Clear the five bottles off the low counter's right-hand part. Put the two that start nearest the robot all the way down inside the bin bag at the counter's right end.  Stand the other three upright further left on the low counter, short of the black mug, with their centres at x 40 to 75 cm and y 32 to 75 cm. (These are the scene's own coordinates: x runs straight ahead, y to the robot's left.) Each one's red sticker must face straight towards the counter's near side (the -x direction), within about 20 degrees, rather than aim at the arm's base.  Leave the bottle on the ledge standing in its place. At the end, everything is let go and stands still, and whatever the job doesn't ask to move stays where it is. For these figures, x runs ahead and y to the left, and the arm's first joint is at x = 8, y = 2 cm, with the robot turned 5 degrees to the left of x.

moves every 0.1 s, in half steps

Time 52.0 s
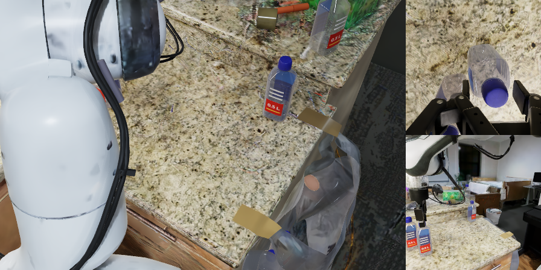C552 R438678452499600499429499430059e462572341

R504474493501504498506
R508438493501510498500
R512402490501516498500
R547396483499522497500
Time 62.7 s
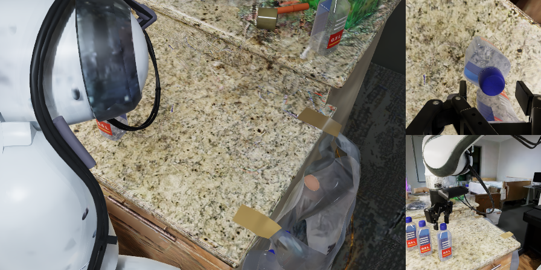C552 R443675428501600501400501501062e460563319

R501376494
R498362490
R497382487
R495408488494498504500
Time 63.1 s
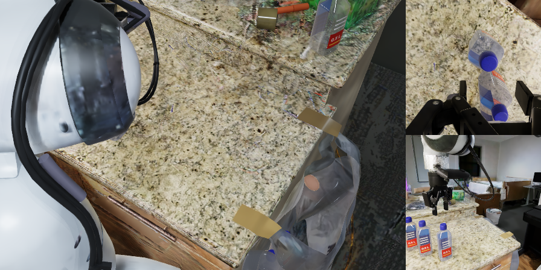C552 R444658428503600503400502501062e459561312

R493446487493498505500
R492474489493498505500
R491490491493498505500
R489494490493498505500
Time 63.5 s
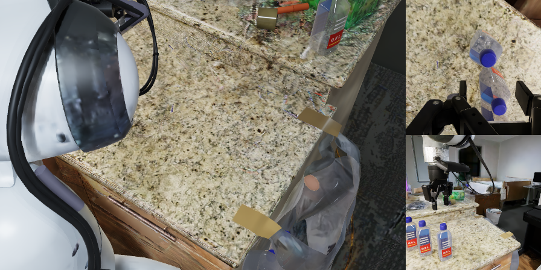C552 R445654428503600503400503502062e459561310

R489494490493498505500
R488494492495498506500
R491492496495498506500
R494494499496496504500
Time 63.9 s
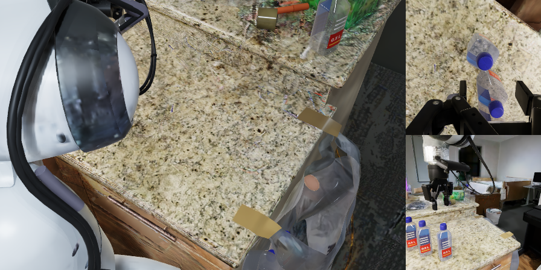C552 R443654427501600501400501502062e459561310

R497496501
hold
hold
hold
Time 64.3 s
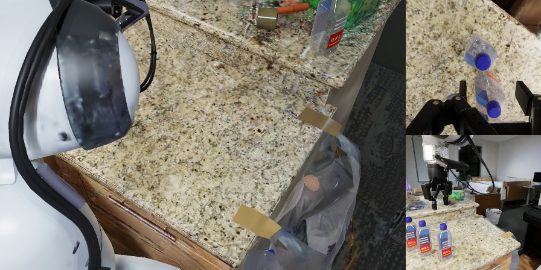C552 R443653427500600499400500500062e459561311

hold
hold
hold
hold
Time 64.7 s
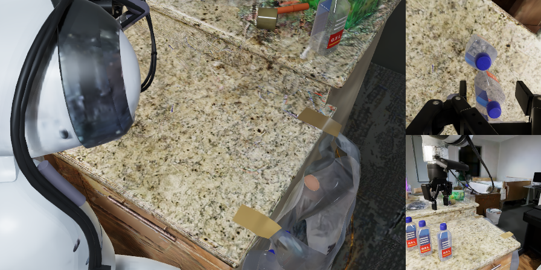C552 R443654427500600499400500500062e459561311

hold
hold
hold
hold
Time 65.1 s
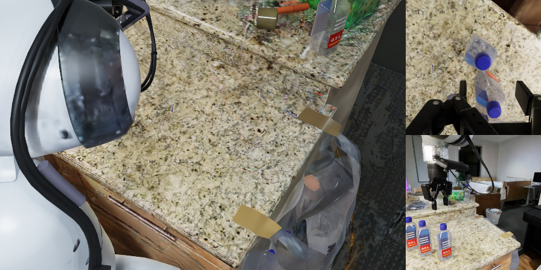C552 R443654427500600499400500500062e459561311

hold
hold
hold
hold
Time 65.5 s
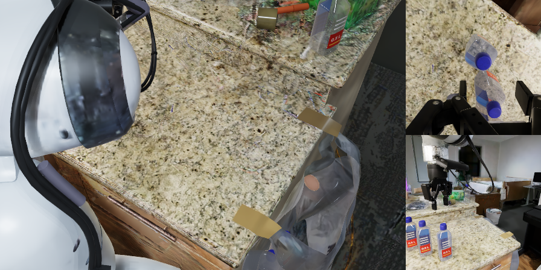C552 R443654427500600499400500500062e459561311

hold
hold
